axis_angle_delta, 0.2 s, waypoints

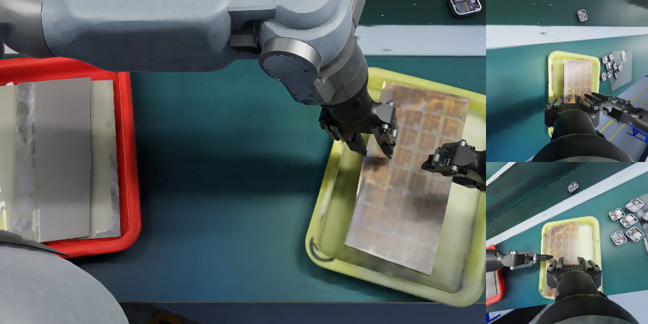R 422 -353 74, 20 28 -94, 4 -96 -28, 44. L 420 -266 73, 3 -45 -89, 5 -89 45, 33. Camera 75 -192 841, 33 11 -94, 34 -94 1

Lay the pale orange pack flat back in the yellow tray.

right position: 0.0 -0.3 -1.0; rotation: 0.92 0.38 -0.04 1.7; gripper: 4.2
left position: 0.0 -2.0 -0.7; rotation: -0.82 -0.05 -0.57 1.7; gripper: 3.1
